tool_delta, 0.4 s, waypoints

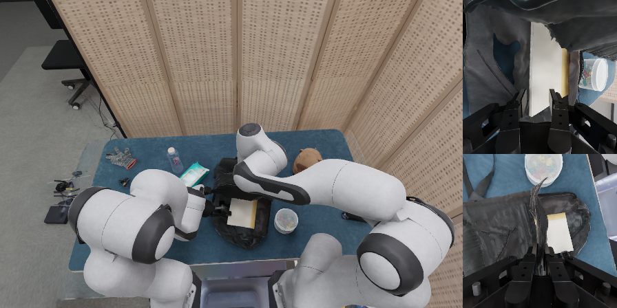R 63 900 460, 5 100 -8, -31 -6 -95, 7. L -44 1065 404, 68 73 6, 73 -68 -8, 32. Camera 1145, -1 82 57, 100 2 0

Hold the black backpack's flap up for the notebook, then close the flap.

R500500500500500500493 L500506498498499501500
